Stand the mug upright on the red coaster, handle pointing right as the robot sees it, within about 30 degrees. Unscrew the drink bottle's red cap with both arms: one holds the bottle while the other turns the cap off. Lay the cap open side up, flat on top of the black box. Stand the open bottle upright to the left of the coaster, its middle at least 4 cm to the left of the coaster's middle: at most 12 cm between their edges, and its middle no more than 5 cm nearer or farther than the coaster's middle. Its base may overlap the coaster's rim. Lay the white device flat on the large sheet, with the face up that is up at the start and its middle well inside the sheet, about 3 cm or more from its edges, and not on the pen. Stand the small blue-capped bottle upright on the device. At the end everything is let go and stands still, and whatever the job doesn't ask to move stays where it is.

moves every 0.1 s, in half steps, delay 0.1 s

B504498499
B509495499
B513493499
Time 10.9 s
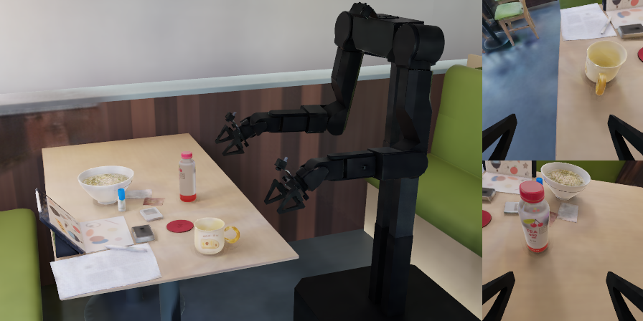C522 R478690763416552483471484594099e589669804 L521693635423555467468512594099e633669666

B517491500
B518491500
B519491500
B519491500
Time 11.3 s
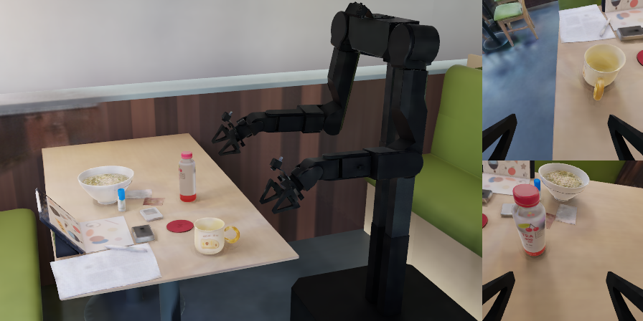C522 R474690764416552483471484594099e585669805 L516693636423555467468512594099e629669667

B519490500
B519490500
B519490500
B519490500
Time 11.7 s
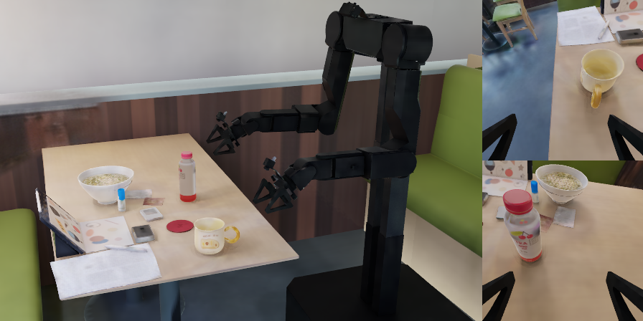C522 R469690765416552483471484594099e580669806 L511693636423555467468512594099e624669667

B519491500
B518491500
B518491500
B518490500
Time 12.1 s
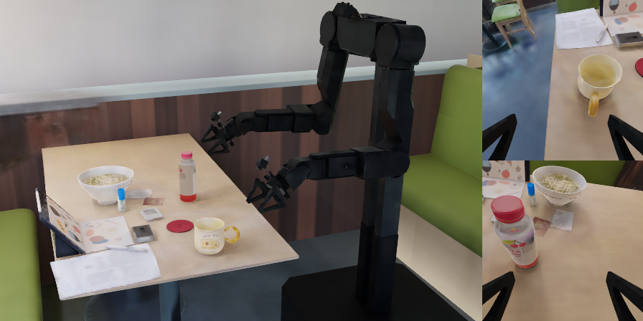C522 R464690765416552483471484594099e575669806 L506693637423555467468512594099e619669668

B518490500
B519490500
B519490500
B519490500
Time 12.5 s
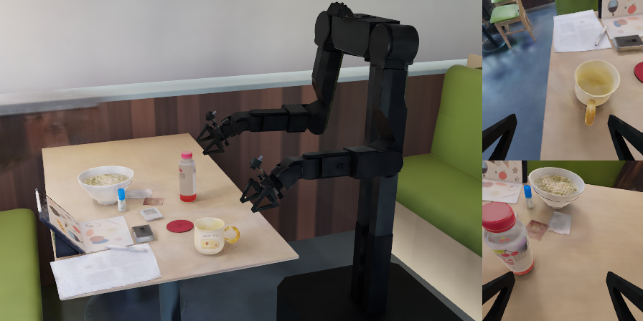C522 R459690766416552483471484594099e570669807 L501693638423555467468512594099e614669669

B519490500
B519491500
B519491500
B519491500
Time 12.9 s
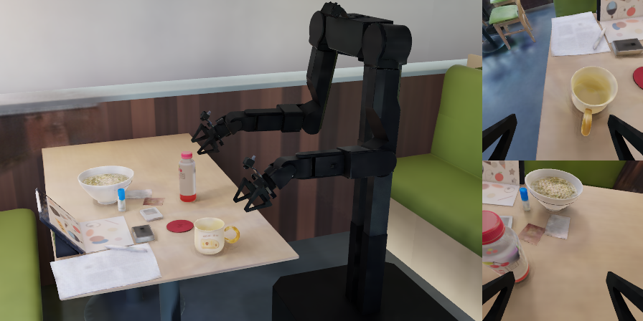C522 R454690767416552483471484594099e565669808 L496693638423555467468512594099e609669669

B519490500
B519490500
B518490500
B518490500
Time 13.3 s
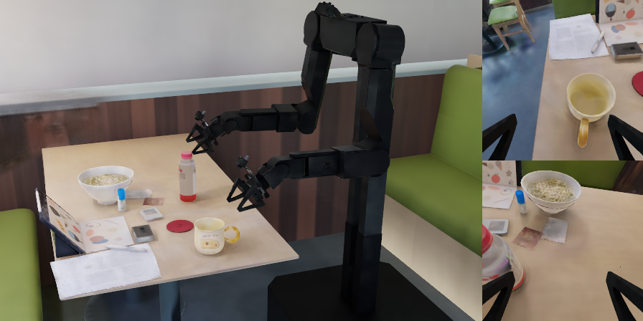C522 R449690767416552483471484594099e560669808 L491693639423555467468512594099e604669670

B518491500
B519491500
B519491500
B519490500
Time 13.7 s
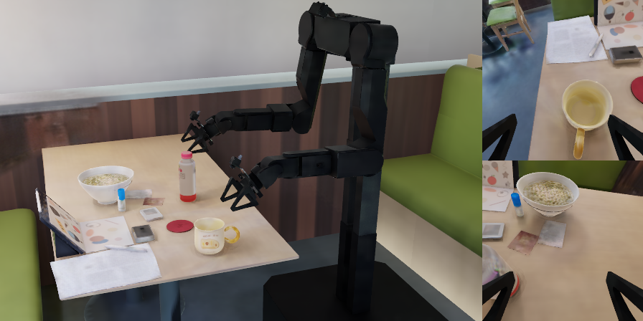C522 R444690768416552483471484594099e555669809 L486693640423555467468512594099e599669671

B519490500
B519490500
B519490500
B519490500
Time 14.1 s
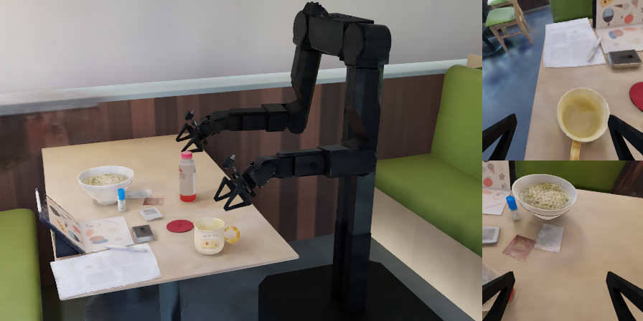C522 R439690769416552483471484594099e550669810 L481693641423555467468512594099e594669672

B519490500
B518491500
B518491500
B518491500
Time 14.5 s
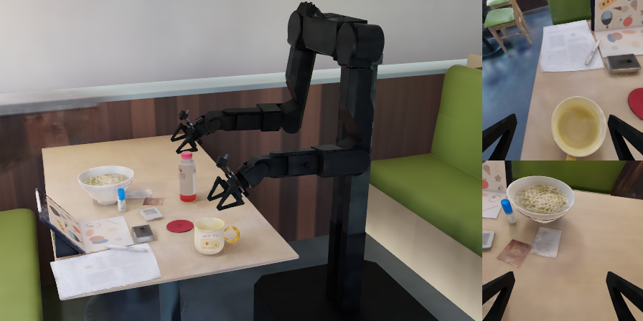C522 R434690770416552483471484594099e545669811 L476693641423555467468512594099e589669672

B518490500
B519490500
B519490500
B519490500
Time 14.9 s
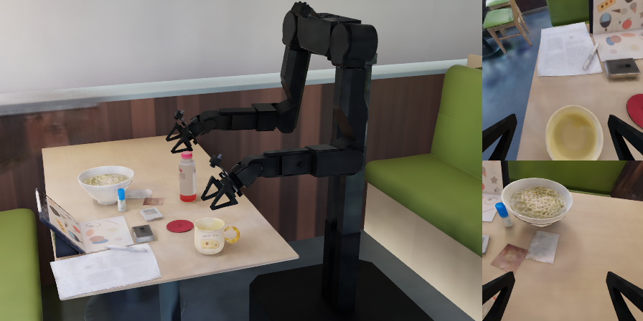C522 R429690770416552483471484594099e540669811 L471693642423555467468512594099e584669673

B519491500
B519491500
B519491500
B519490500
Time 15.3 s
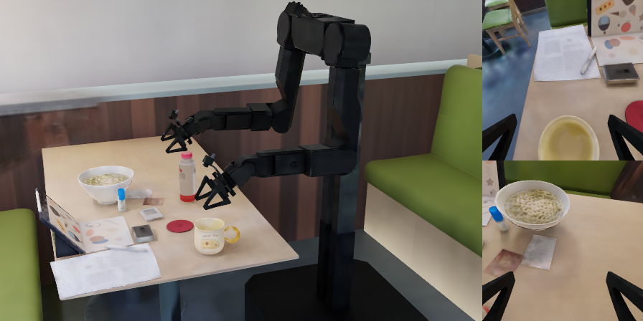C522 R424690771416552483471484594099e535669812 L466693643423555467468512594099e579669674

B519490500
B519490500
B518490500
B518490500
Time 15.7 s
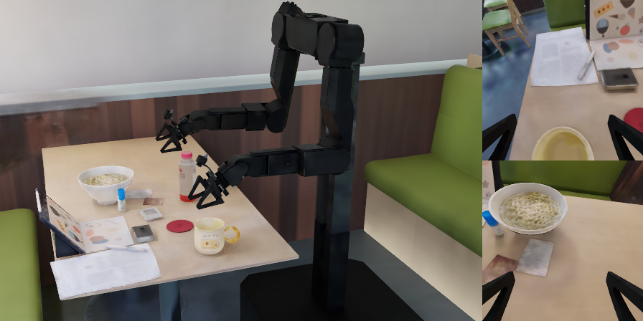C522 R419690772416552483471484594099e530669813 L461693644423555467468512594099e574669675

B518490500
B519491500
B519491500
B519491500
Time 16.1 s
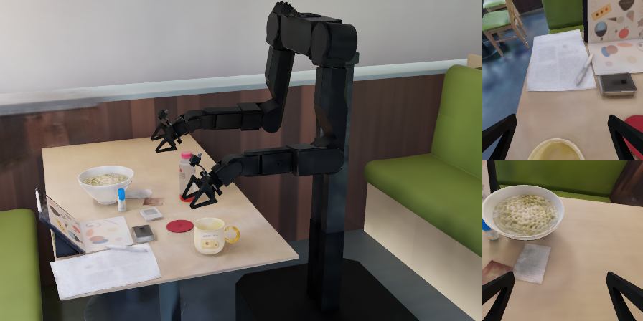C522 R414690773416552483471484594099e525669814 L456693644423555467468512594099e569669675

B519490500
B519490500
B519490500
B519490500
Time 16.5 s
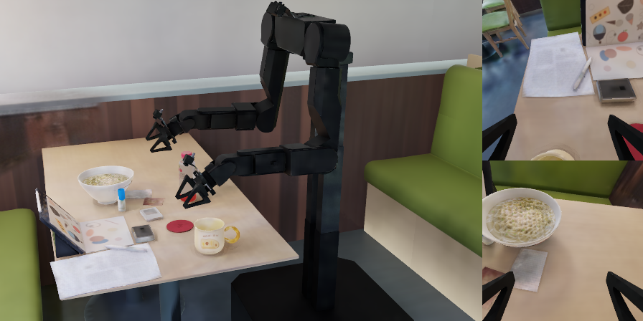C522 R409690773416552483471484594099e520669814 L451693645423555467468512594099e564669676

B519491500
B518491499
B518491500
B518490500
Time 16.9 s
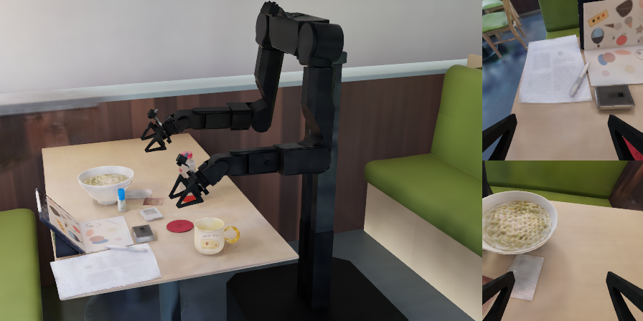C522 R404690774416552483471484594099e515669815 L446693646423555467468512594099e559669677

B518490500
B519490500
B519490500
B519490500
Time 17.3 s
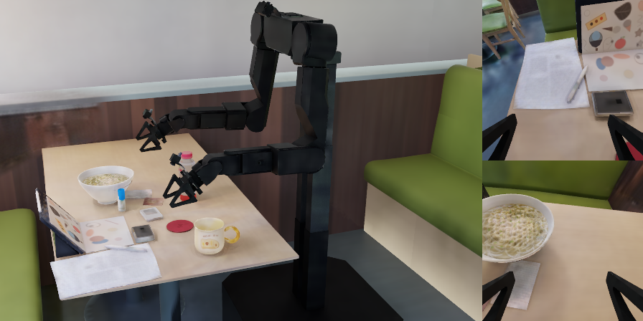C522 R399690775416552483471484594099e510669816 L441693647423555467468512594099e554669678

B519490500
B519491500
B519491500
B519491500
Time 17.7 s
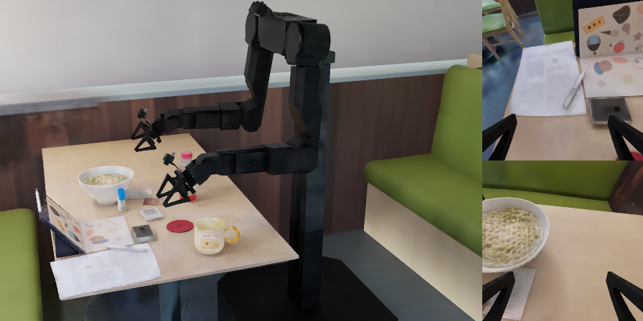C522 R394690776416552483471484594099e505669817 L436693647423555467468512594099e549669678

B519490500
B519490500
B518490500
B518490500
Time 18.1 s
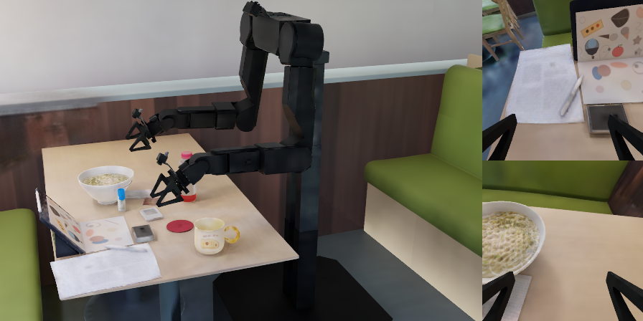C522 R389690776416552483471484594099e499669817 L431693648423555467468512594099e544669679

B518491500
B519491500
B519491500
B519490500
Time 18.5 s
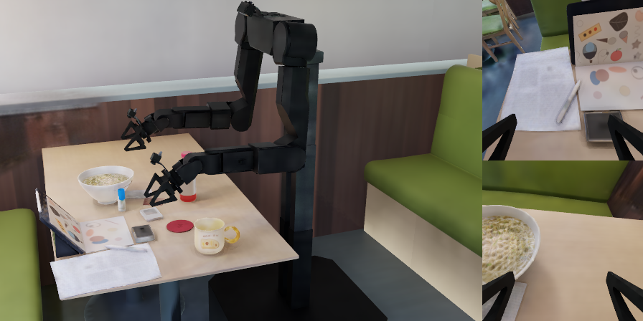C522 R384690777416552483471484594099e495669818 L426693649423555467468512594099e539669680

B519490500
B519490500
B519490500
B519490500
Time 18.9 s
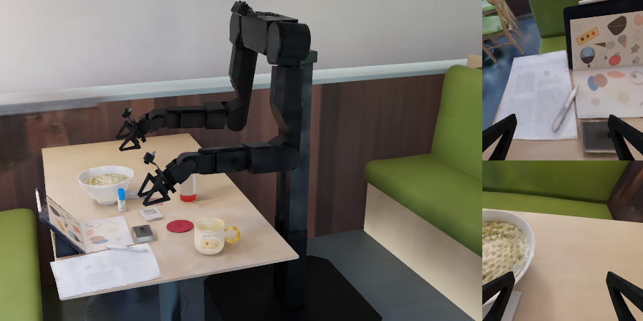C522 R379690778416552483471484594099e489669819 L421693649423555467468512594099e534669680

B519490500
B518491500
B518491500
B518491500
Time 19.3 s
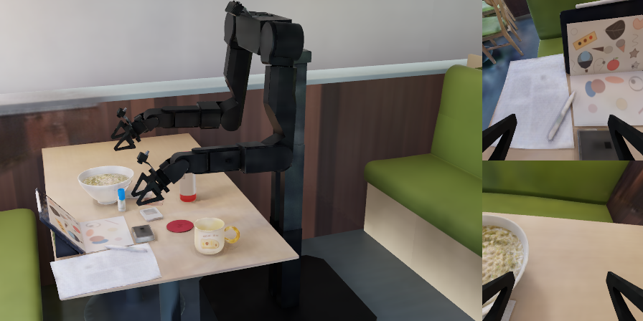C522 R374690778416552483471484594099e485669819 L416693650423555467468512594099e529669681

B514493500
B510495500
B506497500
hold
